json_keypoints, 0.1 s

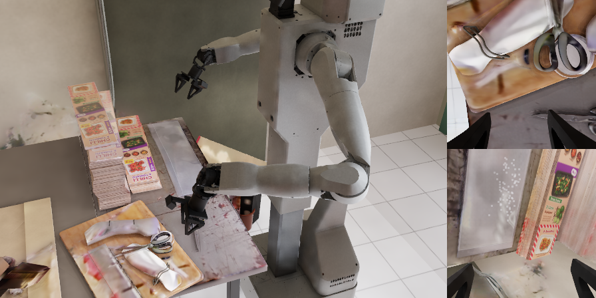R 343 -509 204, 61 19 -77, 73 23 64, 89. L 568 340 160, 41 -3 -91, -11 -99 -1, 53. Base. Head 3 57. Camera 854 1541 1321, -27 -78 -56, -94 33 0
{"right": {"points": [269.4, -532.4, 296.0, 302.7, -521.9, 168.8, 382.8, -496.5, 239.1]}, "left": {"points": [518.5, 343.9, 269.6, 563.6, 303.5, 159.7, 571.7, 375.9, 160.6]}, "base": [0.0, 0.0, 0.000], "head": [0.047, 0.992]}

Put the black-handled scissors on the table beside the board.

{"right": {"points": [269.2, -532.4, 295.9, 302.5, -521.9, 168.7, 382.7, -496.6, 238.9]}, "left": {"points": [536.4, 309.3, 243.5, 584.2, 276.9, 133.4, 585.7, 342.2, 134.1]}}
